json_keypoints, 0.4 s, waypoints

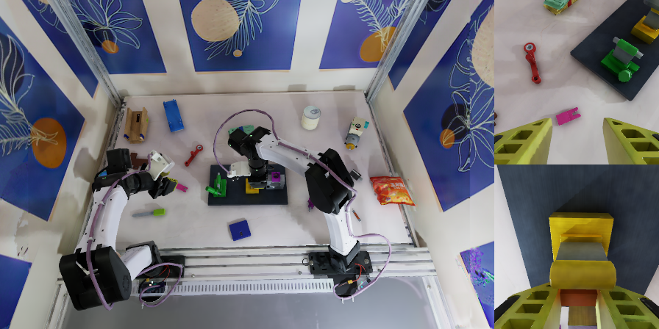R 279 -50 71, 0 -6 -100, 100 -1 1, 24. L 260 249 144, 48 -54 -70, -75 -66 0, 41. Camera -169 -15 949, 51 1 -86, -2 -100 -2
{"right": {"points": [278.0, -42.2, 190.6, 256.8, -49.7, 70.7, 300.3, -50.1, 70.9]}, "left": {"points": [203.4, 313.7, 227.0, 237.5, 228.7, 143.6, 283.4, 269.3, 143.5]}}

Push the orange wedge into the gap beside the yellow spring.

{"right": {"points": [278.0, -42.2, 189.8, 244.0, -49.6, 69.8, 313.1, -50.1, 70.2]}, "left": {"points": [203.6, 313.8, 227.1, 237.4, 228.6, 143.8, 283.9, 269.7, 143.7]}}
